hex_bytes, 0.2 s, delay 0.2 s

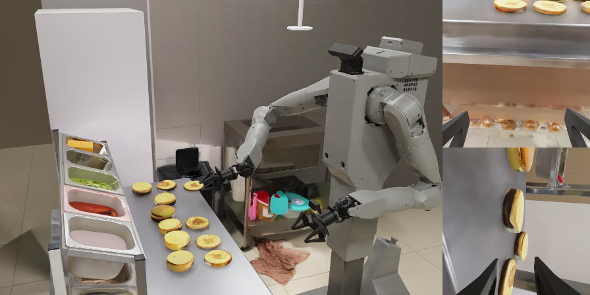R -84 831 1778, -91 25 -34, -23 -97 -8, 34. L 304 878 1444, -87 35 -34, -37 -2 93, 89. Base. Camera 895, 0 34 94, 100 0 0

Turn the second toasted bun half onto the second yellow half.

78F81476A7C98158049F580080080080080080001E8008007FC
